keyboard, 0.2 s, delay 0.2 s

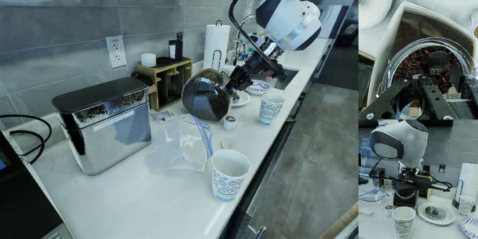R 201 280 653, -58 81 7, 2 10 -99, 35. Camera 413, 0 54 84, 100 -1 0

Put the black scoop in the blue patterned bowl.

> a2 f2
